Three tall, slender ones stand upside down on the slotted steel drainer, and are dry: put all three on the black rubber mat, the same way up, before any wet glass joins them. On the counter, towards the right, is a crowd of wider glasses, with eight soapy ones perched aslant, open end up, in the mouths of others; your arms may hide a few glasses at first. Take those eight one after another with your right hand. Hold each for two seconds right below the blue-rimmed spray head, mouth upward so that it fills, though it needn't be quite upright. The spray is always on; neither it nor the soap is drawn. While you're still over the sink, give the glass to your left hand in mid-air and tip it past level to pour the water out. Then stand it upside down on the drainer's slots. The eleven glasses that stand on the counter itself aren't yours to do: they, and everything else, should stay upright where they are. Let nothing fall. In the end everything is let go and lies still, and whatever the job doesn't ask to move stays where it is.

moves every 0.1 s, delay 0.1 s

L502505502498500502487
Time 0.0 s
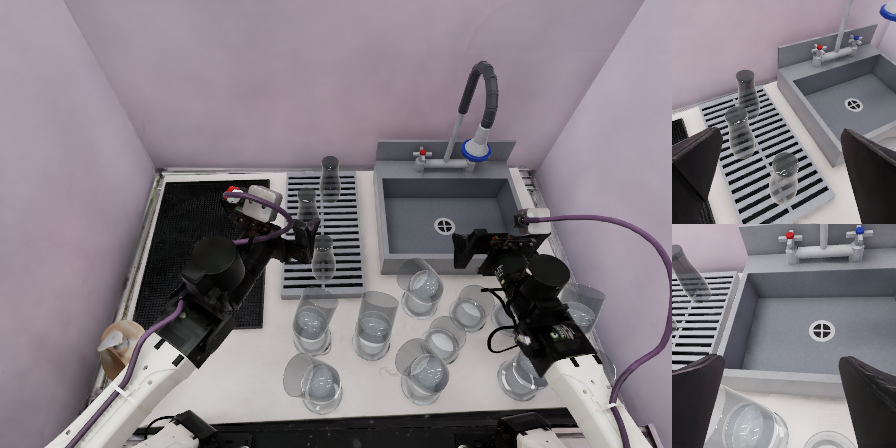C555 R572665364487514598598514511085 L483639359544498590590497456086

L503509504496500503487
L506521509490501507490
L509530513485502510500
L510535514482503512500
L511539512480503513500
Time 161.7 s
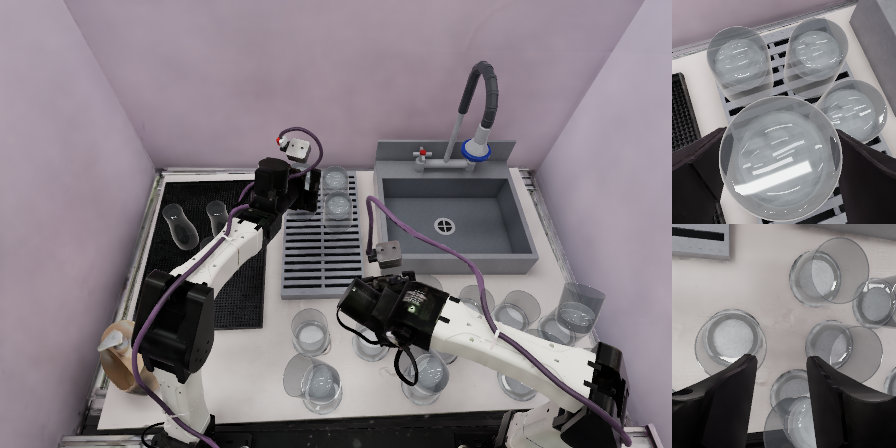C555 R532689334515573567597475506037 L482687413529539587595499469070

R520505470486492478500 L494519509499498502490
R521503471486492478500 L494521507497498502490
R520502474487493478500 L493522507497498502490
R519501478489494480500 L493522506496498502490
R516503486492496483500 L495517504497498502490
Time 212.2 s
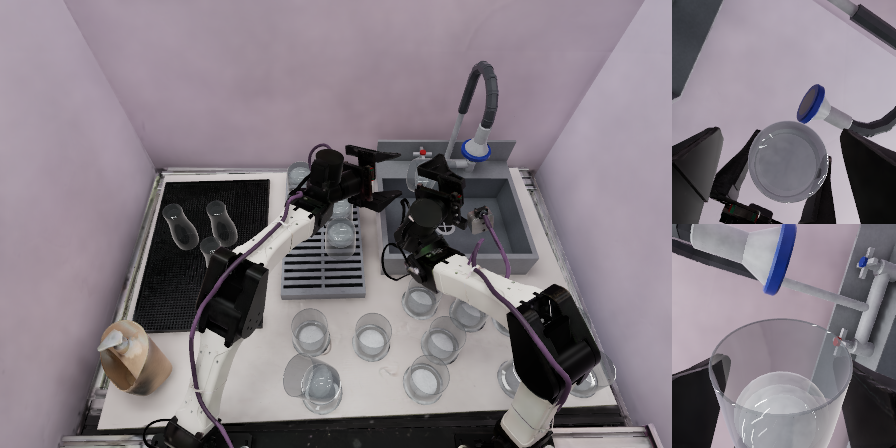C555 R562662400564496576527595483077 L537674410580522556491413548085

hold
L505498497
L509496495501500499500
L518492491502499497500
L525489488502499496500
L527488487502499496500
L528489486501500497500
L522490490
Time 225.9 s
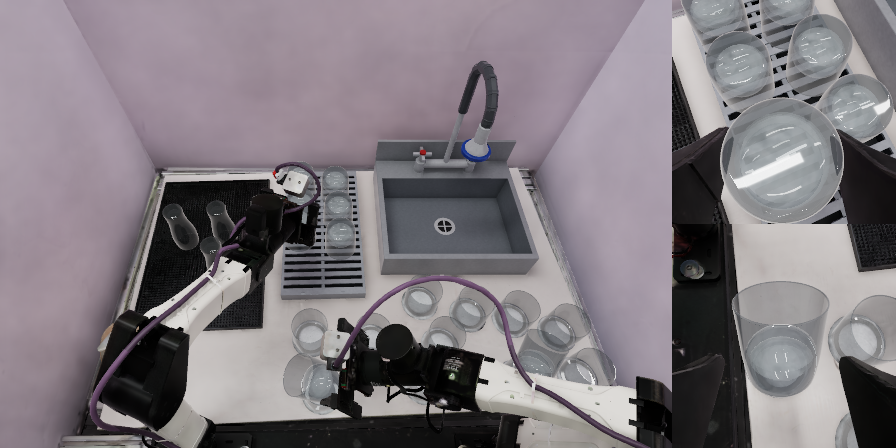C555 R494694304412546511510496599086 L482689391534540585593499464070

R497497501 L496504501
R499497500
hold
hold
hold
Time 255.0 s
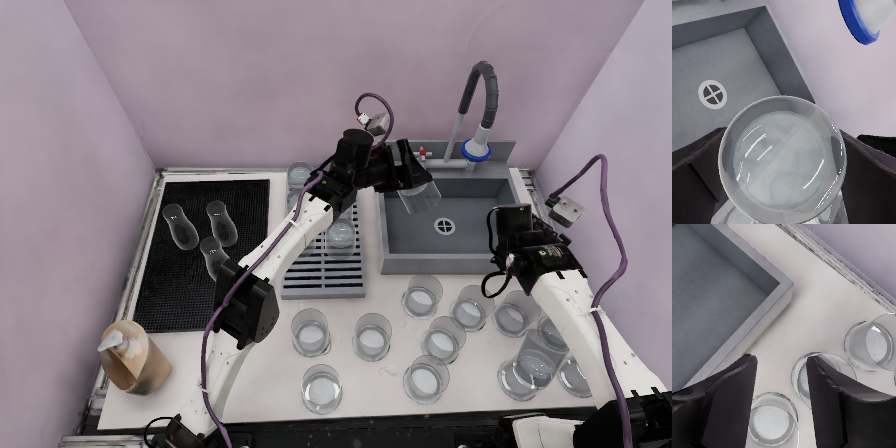C555 R605682361564557552565495425037 L546670402581529551556433451071

R517521454467499507500 L453482468522510515490
R511518461472499506500 L463469472522509509490
R509515461474499507500 L467467472523510507490
R508514461475500508500 L468476472523510507490
R509511463477501507500 L470492473518509509490
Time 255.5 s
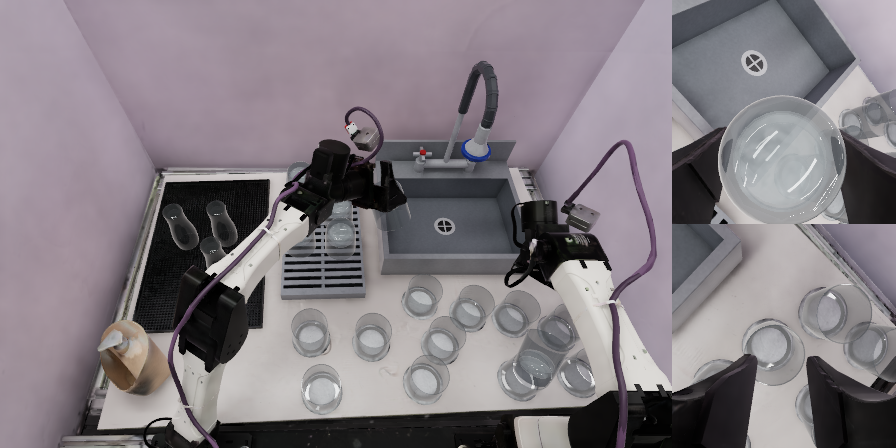C555 R612685350559573535567481428037 L532670392580534550561454435071

R507509463478501508500 L468502471515508509490
R505508463479501508500 L468503471513507508490
R505507462479501509500 L466507467512507508490
R503507468482501507500 L474500475509506506490
R501506465481501509500 L476500476511507506490
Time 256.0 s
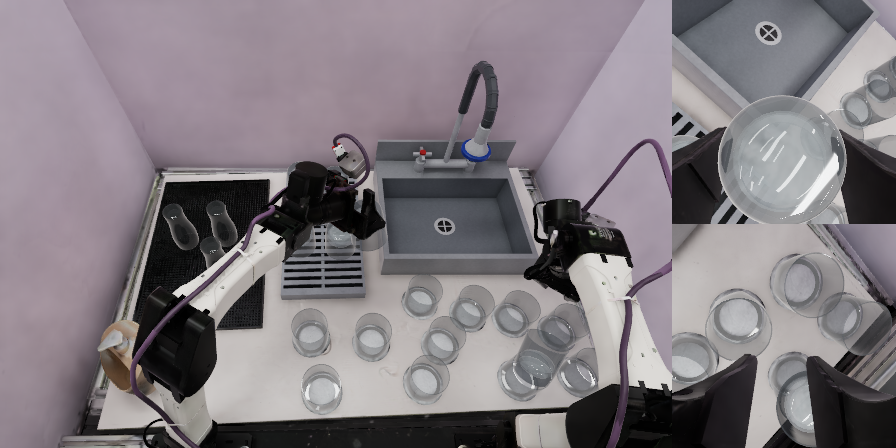C555 R615685341552583521567476430037 L520674381579536549560470426071

R499505462480501510500 L475504474512507507490
R500504460479502511500 L473514469510507509490
R497501454477502514500 L471520468511509512490
R494500451477502516500 L474518473513510512490
R493500455479501515500 L479516479512509511490
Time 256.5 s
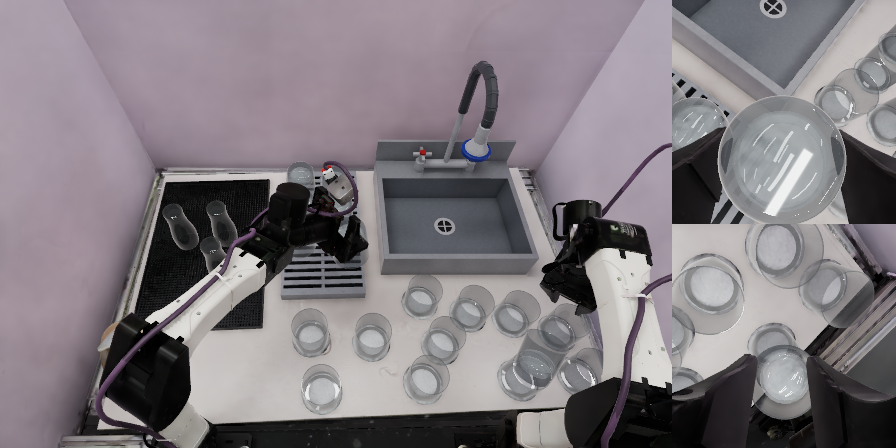C555 R617684332543590508568473431037 L512678371579538548557485419071

R492504459481501513500 L485519486509508509490
R491507464483500511500 L491520492507506506490
R492509468485500510500 L493522495505505505490
R493509470486501508500 L493522495503505504490
R493510472487501508500 L494516496503504503490
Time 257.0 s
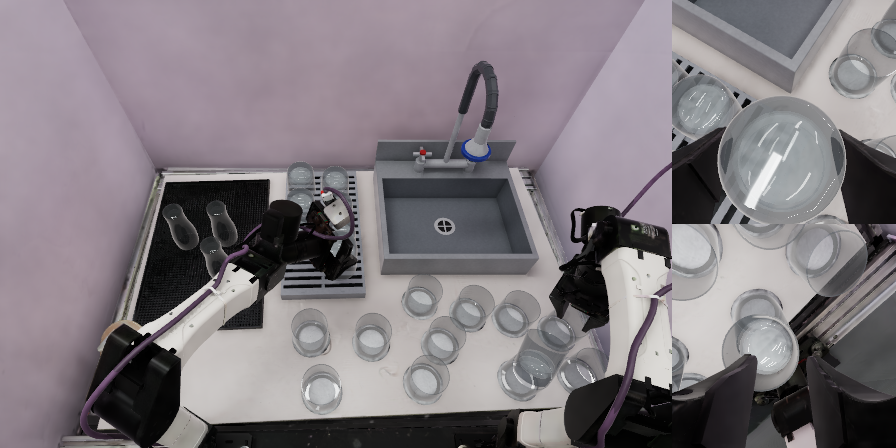C555 R616684325533594498569474433037 L508685367578540547552498415071

R492511473487501506500 L495513498502503502490
R493512475488500506500 L496514498501503502490
R493512476489500505500 L497515499499503501490
R494512477490500504500 L497517499499502501490
R495511478491501503500 L497520499498502502490
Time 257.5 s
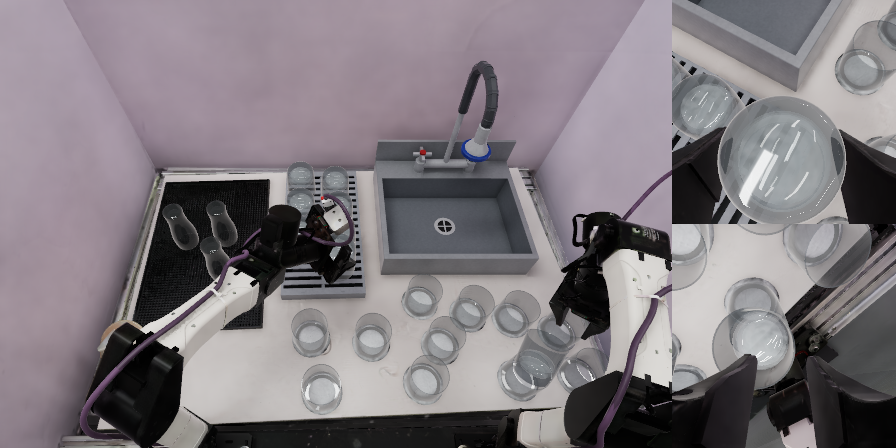C555 R616686322529595494570474434037 L507686368579538548551502414071

R495508480492501503500 L497520498497502502490
R496506482493501503500 L497519498496502503490
R496504484494501502500 L497518498496502502490
R496504484494501502500 L497517497496502503490
R496504484493500502500 L497517497496502503490
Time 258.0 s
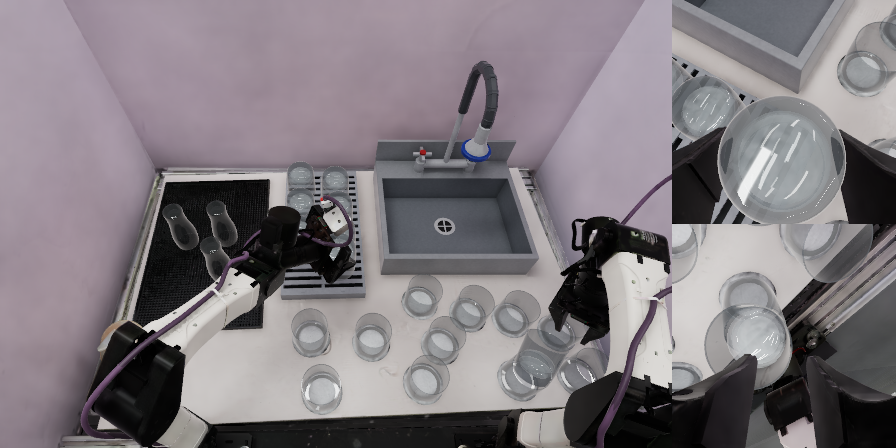C555 R615687320528596492571473434037 L508687368579537548551503414071

R496505485493500502500 L497517497496502503490
R496504486494500502500 L497517496496502502490
R497502489495501502500 L497514496496501502490
R498500492496501501500 L498508496497501501490
R499499495 L500502498
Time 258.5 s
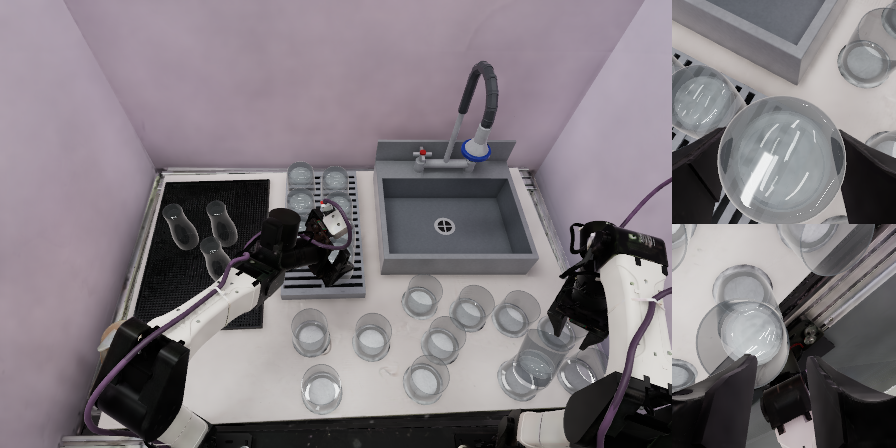C555 R615689317527596489571472435037 L507691368579540546550502413071

R499499497
hold
hold
hold
hold
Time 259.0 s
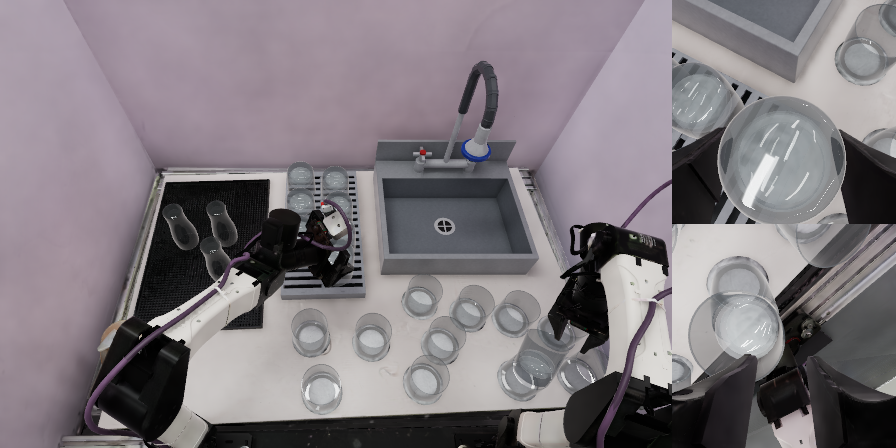C555 R614688316526595486571471436037 L507692367579541545549501413071

hold
L500498501
L500498501
L500498501
L500498501
L500498501
R501501501 L501500502501498500490
R501502501 L501502503501495500490
R501505499 L502508507501489499490
R501508498 L502513510501483499490
R501514496 L502519513501477498490
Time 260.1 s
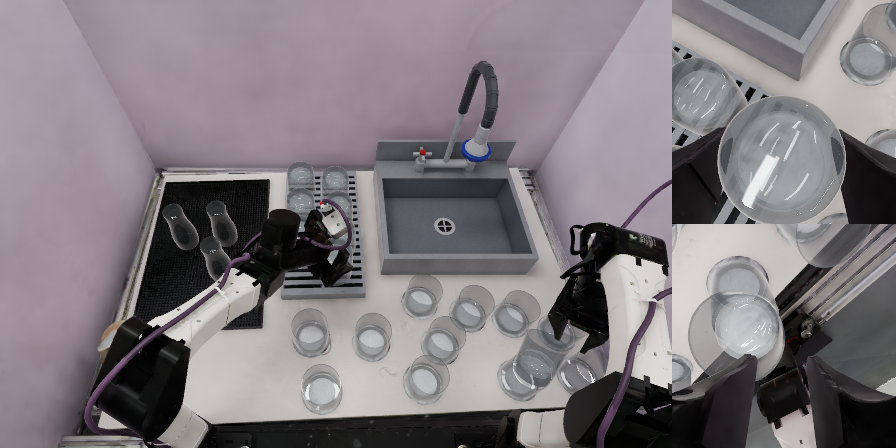C555 R614689316526595486571471436037 L506693368577541549553501415071

R501517495 L504522514501474497490
R502519494 L503521518502471496490
R503520494503500499500 L501519520504469495490
R503520495504500499500 L499515521505469495490
R504518496503500499500 L498512520505472495490
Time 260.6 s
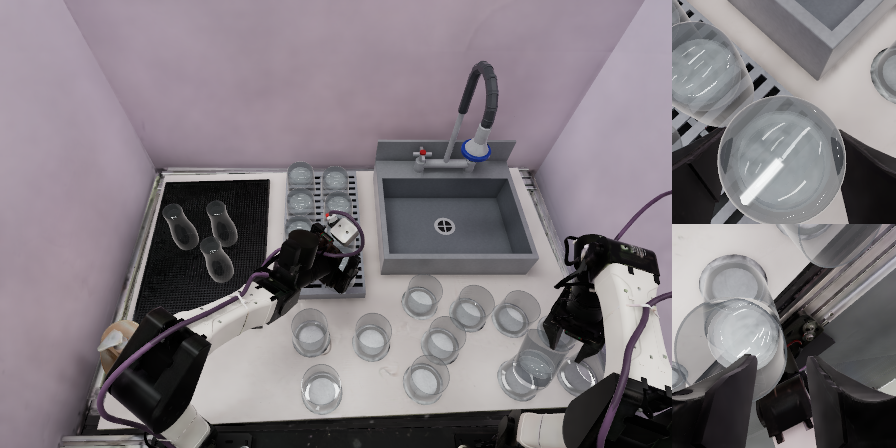C555 R614695313525595484570470435037 L508703371562543565572500431071

R503513499503499499500 L497505518505477495490
R503510501503498500500 L496503514505482495490
R503508501503498500500 L496502511505486496490
R502507499 L498503507505490496490
R501507499 L499506505504492497490
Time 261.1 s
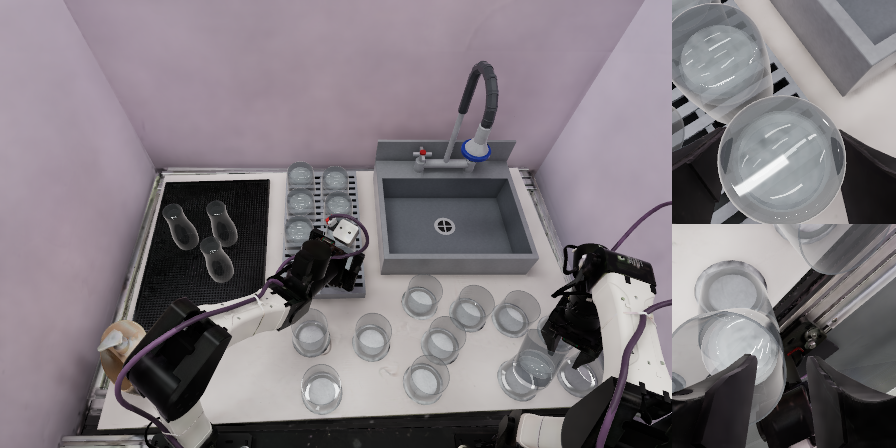C555 R614699311526595485570471434037 L508708375549541577584500446071

R500507499 L499506503504493497490
R500507499 L499506503504494498490
R501507499 L500504502504495498490
R501505499 L500503502503495498490
R501504499 L499503501502496498490
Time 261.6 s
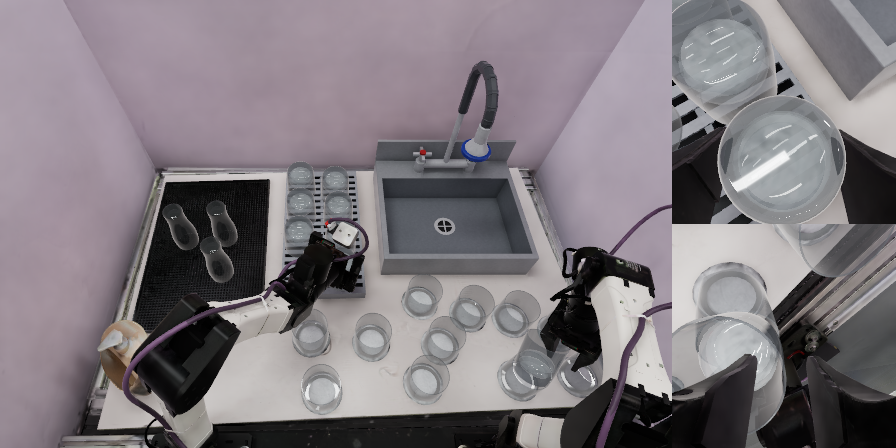C555 R614700311526595485570471434037 L508711376547539579586500449071

R500503500 L499503500502496499490
R500503500 L498503499502496499490
R499503499 L498503499502496499490
R499503500 L498503499501496499490
L498503499501497499490
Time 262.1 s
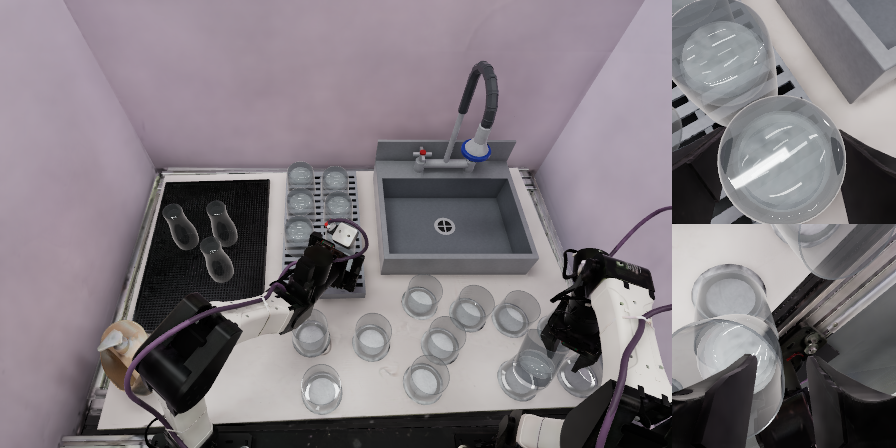C555 R615701311526596486570471435037 L508711376547538580587500450071

L499503500
L499503500
L499503500
L499503499
L499503499
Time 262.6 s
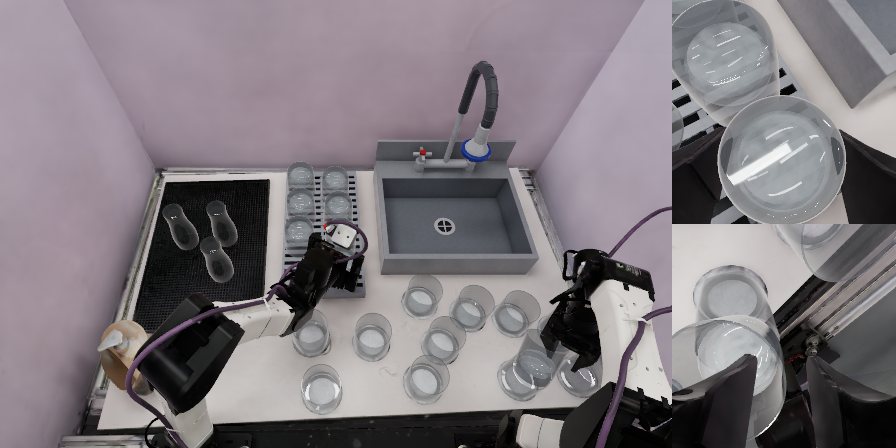C555 R614701311526596487571472435037 L508711376545536582588499452071

L499503499
L499503498
R500500499499500500464 L499503498499500501515
R500500499499500500464 L499503499499500501515
R500500499499500500477 L499503499499500501515
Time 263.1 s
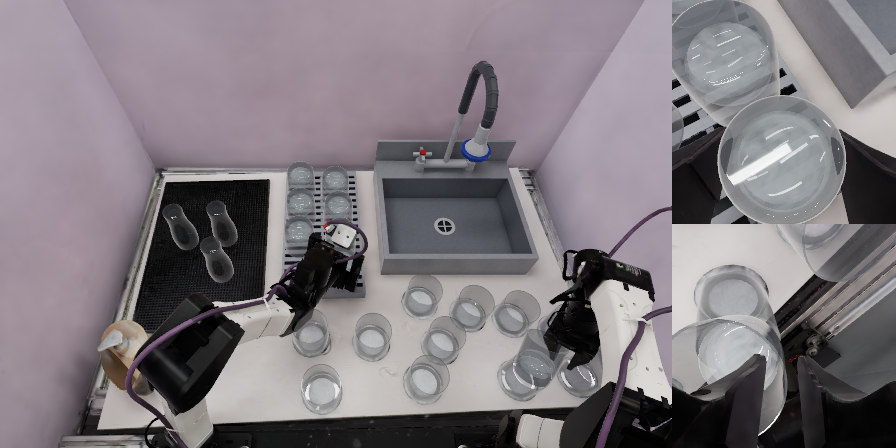C555 R614701311525596488571473435015 L508710376545536582588499452077

R501500499499500499495 L499503499
R501500499499501499495 L499503499
R502500499499501499495 L499503499
L499503499
L499503499
L499503499
R501495500501500498495 L500496499
R502491500504500497495 L500488499501500500500
R501478498509500495495 L498468496502500499500
R500466497515500492495 L497447493503500498500
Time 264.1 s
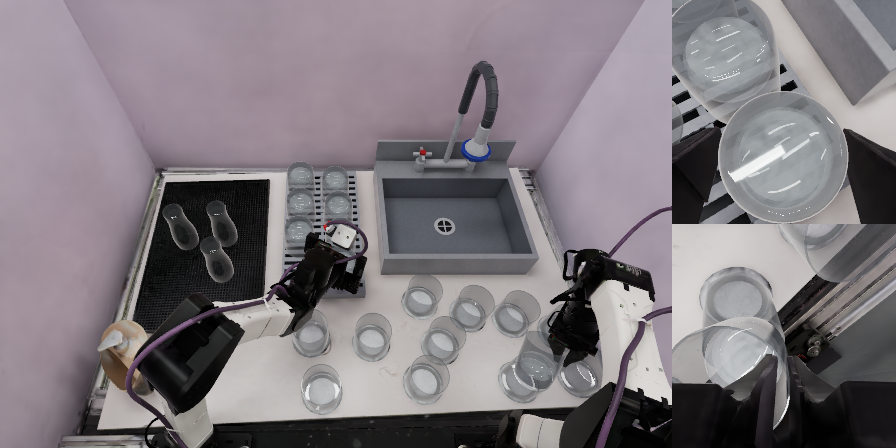C555 R614701311526596488571473435006 L507711376544537581588499452085

R499451496516500492495 L496428490503500496500
R498440494514500493495 L497417489502500494500
R499440502510500495495 L508424500498499489500
R500446508508500496495 L517441508492499485500
R501463521509500496495 L523465515488499485500
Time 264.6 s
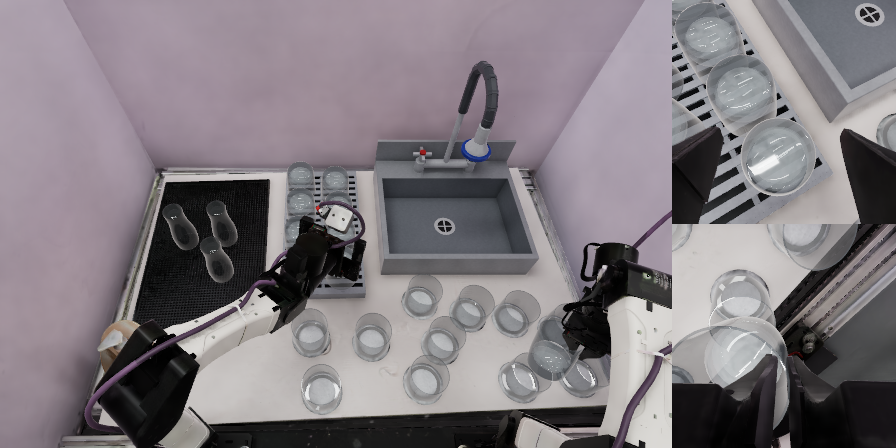C555 R615685311534594504569478431006 L507688374546531583588494453085

R502476534511501496495 L525482516486500485500
R503485544515500495495 L524493517485501486500
R503488537514501495495 L516497512488501489500
R505486544518501494495 L514488515491500488500
R505483550521501494495 L515480517493500487500
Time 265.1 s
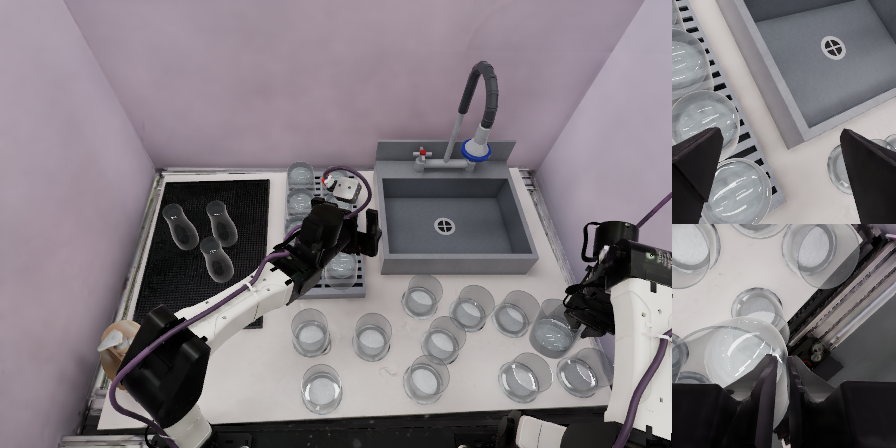C555 R615680320536593509568480429006 L516682380550535580587475457085

R505482559523501493495 L520473523494500485500
R504482553522501494495 L516477520495500488500
R502480555523501494495 L514481519494500488500
R500477557525501495495 L514482520493500488500
R499475563526501495495 L516479524493500486500
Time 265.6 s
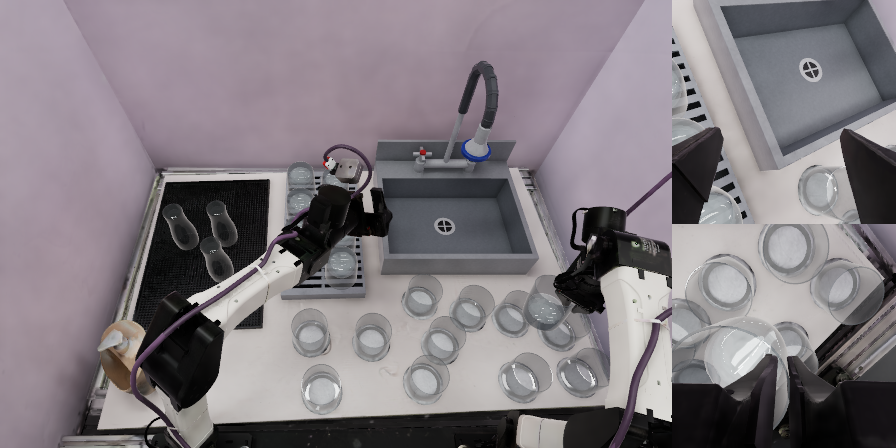C555 R616681333540589520567486427006 L522677388552533578583460461085

R499476556524501496495 L513481520494500488500
R497474557525501496495 L511484517493501488500
R495471558526501496495 L511485515492501487500
R492469564528500496495 L513482518492501486500
R493469557526500497495 L510484515494501488500
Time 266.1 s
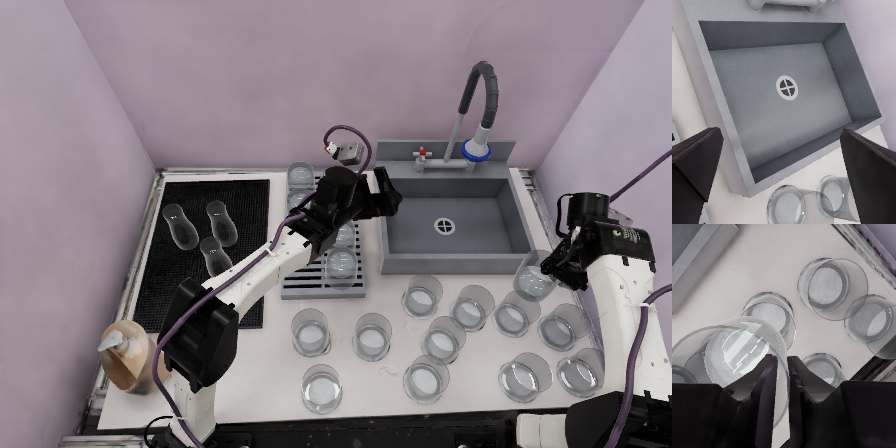C555 R614680347543584533567495426006 L528673395555532577577446466085

R491468558526501498495 L508488511493501488500
R489466559527501499495 L507490508492501487500
R486464565529500500495 L508489509491501485500
R488466557527500500495 L506488508493501487500
R488468557526500501495 L505489507492501487500
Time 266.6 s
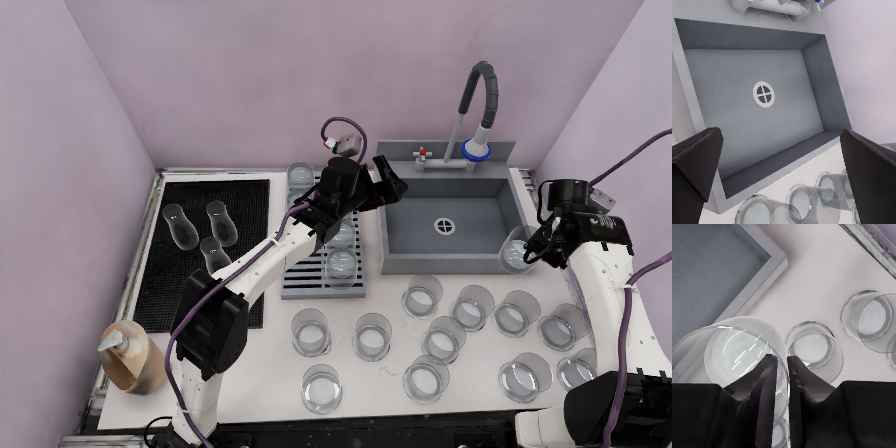C555 R610681362543579545568505427006 L531673399559531575570433473085

R486469559526500502495 L505489505492501486500
R483470565526499502495 L506488506491501485500
R485469557524499502495 L504488505493501487500
R483471557524499503495 L504488506493501487500
R482471557524499503495 L505487506493501486500
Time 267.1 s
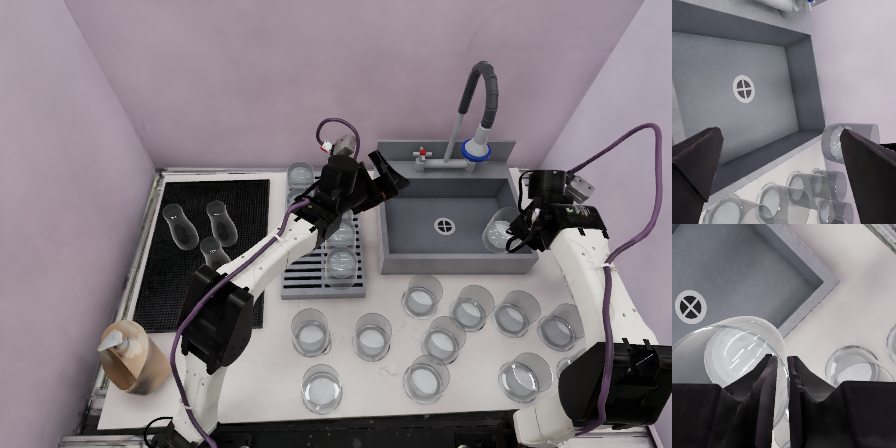C555 R606684375541575552569512428006 L533674401562532572560422483085

R479473562524499504495 L506485507493500484500
R482471554522499503495 L504485507495501487500
R480473554522499504495 L504484507495501486500
R478472554523499504495 L504481508495501485500
R474473560524498505495 L505480509494500483500
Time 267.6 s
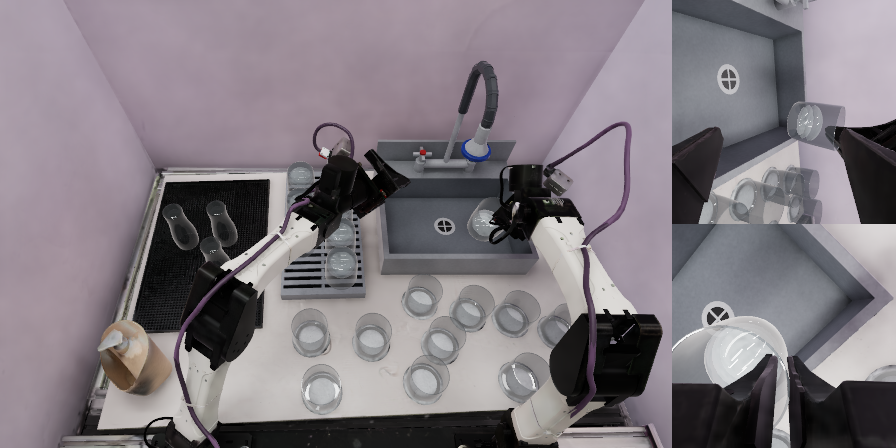C555 R601689386538573556569518430006 L535676401564533569551414494085

R478470552523498504495 L504480508496501486500
R476471553524499505495 L504481508495501485500
R476469552524499506495 L503480508495501485500
R474468555525499506495 L503480508495501484500
R475468551524499506495 L502480508496501486500
